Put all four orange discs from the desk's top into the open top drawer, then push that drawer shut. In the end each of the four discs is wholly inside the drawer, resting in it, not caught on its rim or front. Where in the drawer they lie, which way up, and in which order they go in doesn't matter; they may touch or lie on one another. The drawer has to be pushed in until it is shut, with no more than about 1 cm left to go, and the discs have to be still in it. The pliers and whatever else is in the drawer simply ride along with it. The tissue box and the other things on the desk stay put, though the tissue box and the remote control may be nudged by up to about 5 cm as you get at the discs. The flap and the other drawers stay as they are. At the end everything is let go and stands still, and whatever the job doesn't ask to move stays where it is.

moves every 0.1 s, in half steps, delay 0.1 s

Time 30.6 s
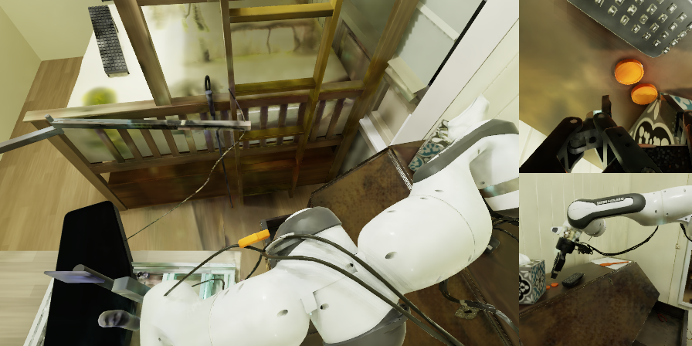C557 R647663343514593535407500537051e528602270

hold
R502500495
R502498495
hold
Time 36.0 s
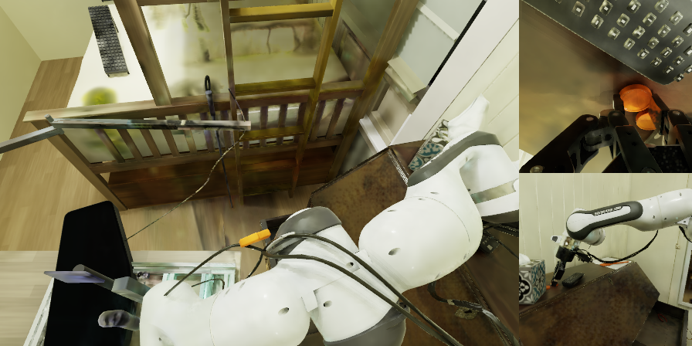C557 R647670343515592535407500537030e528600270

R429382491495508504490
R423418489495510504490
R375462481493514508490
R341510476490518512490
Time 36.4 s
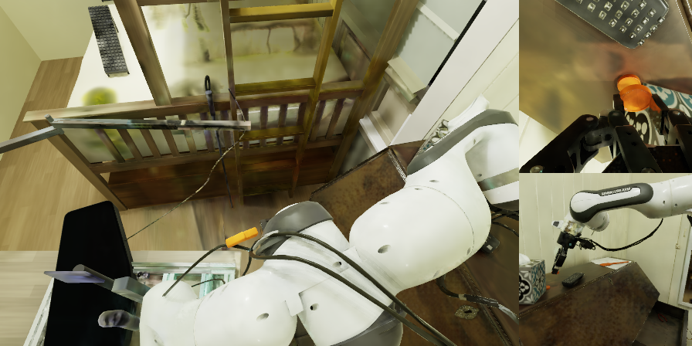C557 R641656343515592535407501538030e522593269

R316540470489524510490
R305566467487526511490
R303584461487528511490
R312602459487530509490
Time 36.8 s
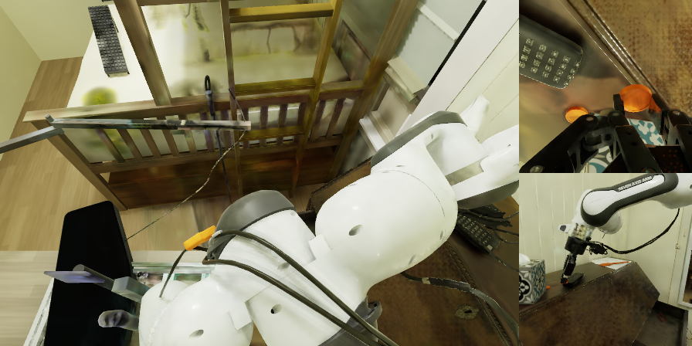C557 R619662342512595530410497544030e508580266

R329610460487532506490
R342614464487532506490
R353616468485530505490
R359614471485530505490
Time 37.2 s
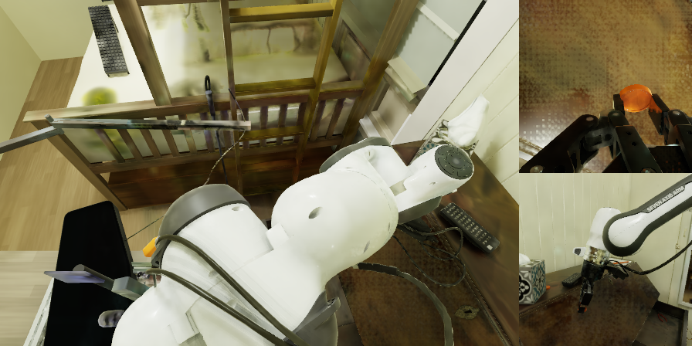C557 R591685338509597522418495557030e496572264

R364614478487530504490
R368612480488528504490
R371612483488528504490
R375612486488526504490
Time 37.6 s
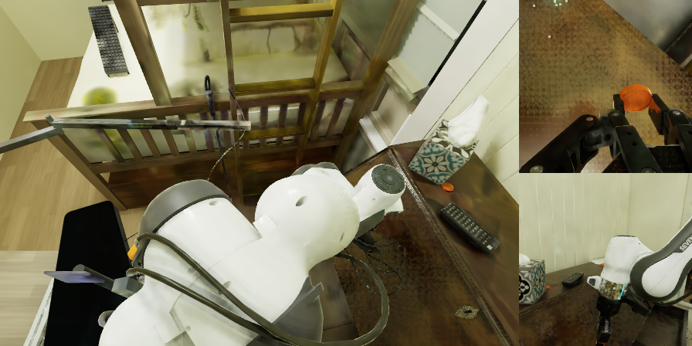C557 R572703335507598516425495566030e493571265

R378614491490524503490
R386624496492522502490
R396636498492522502490
R418646500494518501490
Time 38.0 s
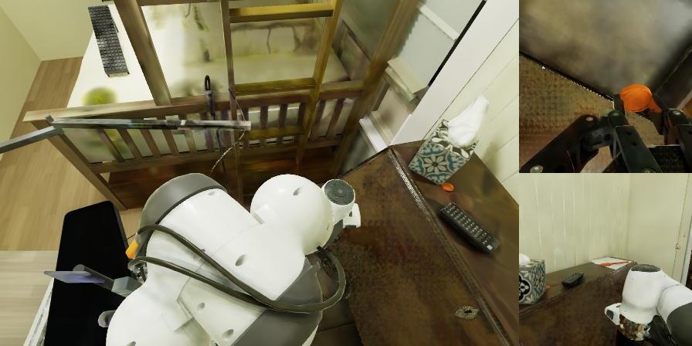C557 R550721333506599510432497574030e494573270

R437652504496516500490
R464646509497510499490
R486640512497508499490
R504622513
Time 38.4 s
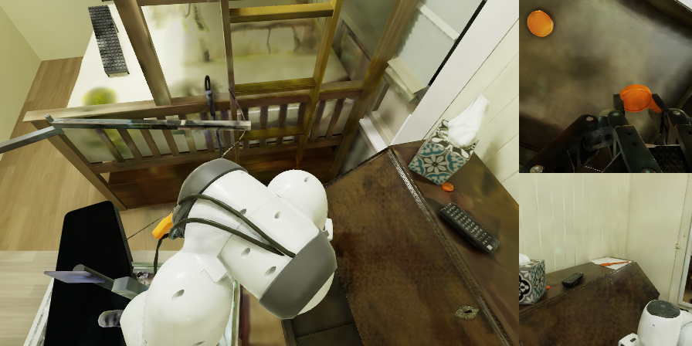C557 R536744330504600508437497578030e501583283

R520606519
R528582524
R530564525
R528544524
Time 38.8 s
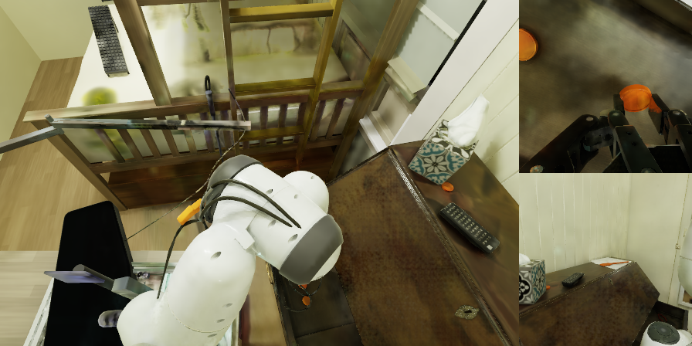C557 R535757330504600507438497578030e507592292

R525530523
R524522522
R522516523
R521514521
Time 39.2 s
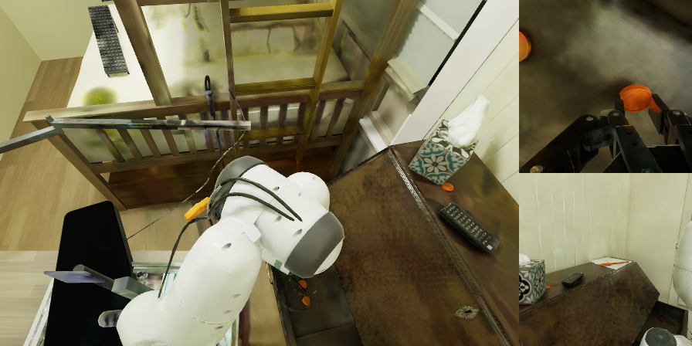C557 R536760330504600507438497578030e508595294

R520514519
R520514519498502496516
R520512519498502496516
R522512518498502496516
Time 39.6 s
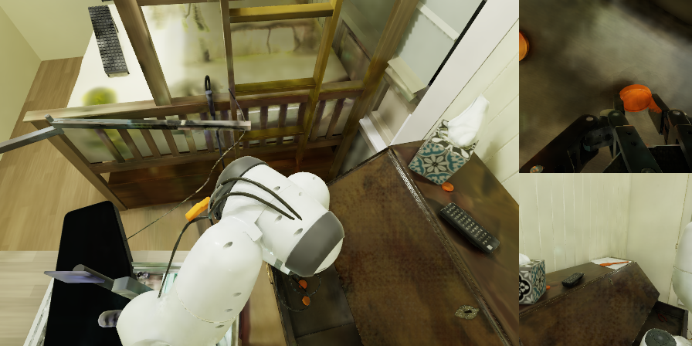C557 R536761330504600507438497578034e508596294

R522510518500502496509
R522510518
R517510516
R510508511
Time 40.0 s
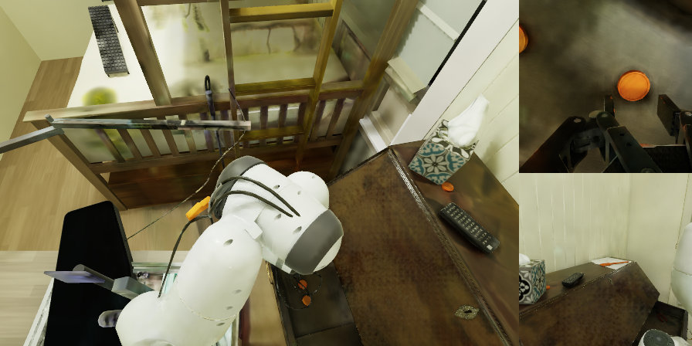C557 R538761332505600507438498578046e508597295

R504504505
hold
hold
hold
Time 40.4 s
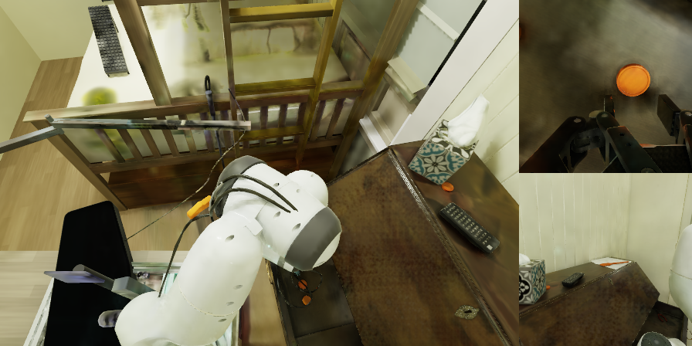C557 R539763333506600507438498579046e508598297

hold
hold
hold
hold
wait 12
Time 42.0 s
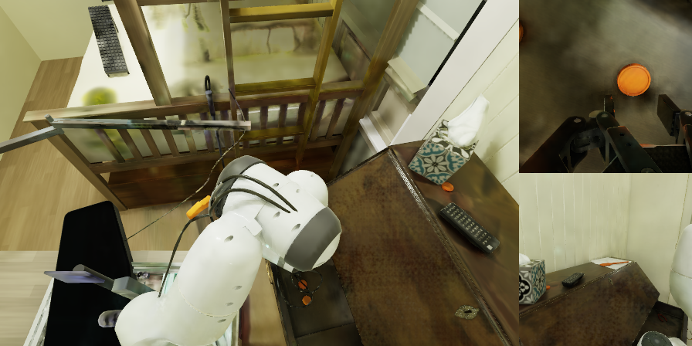C557 R539762333506600507438498579046e508598296

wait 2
R501478502
R501456502
R507404501
R511360499500498500500
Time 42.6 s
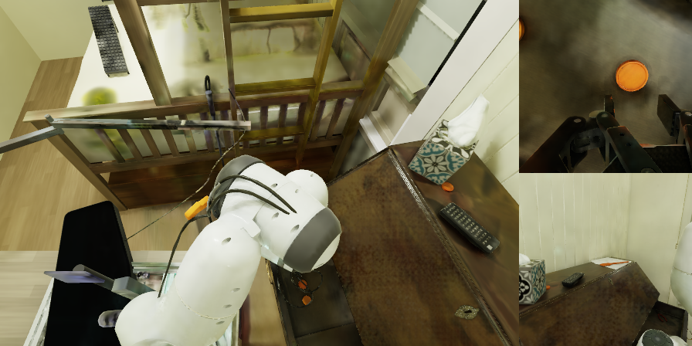C557 R539759333507599508438498579046e507595294

R531326500504490498500
R548306499506482495500
R573310495510476493460
R592322493513474491460
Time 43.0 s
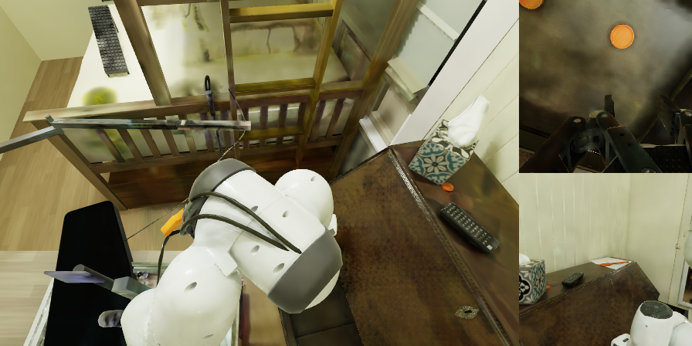C557 R545736336508599512435496576044e501581280

R606340499515470490460
R613354507517468489467
R618362522519464488476
R623364533523462489486
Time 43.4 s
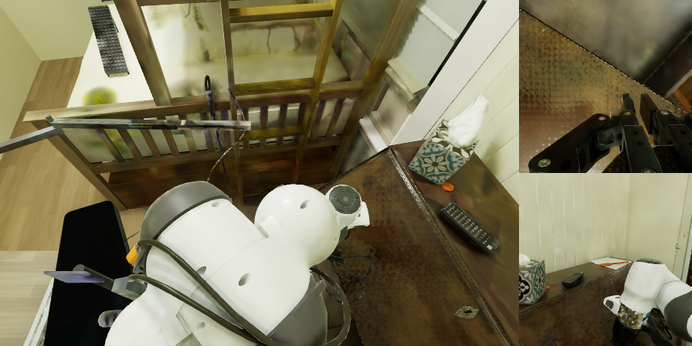C557 R562711335513597521425495566009e493571264

R625364541526460489500
R629364546528460489500
R631362549529458490500
R632360551529458490500
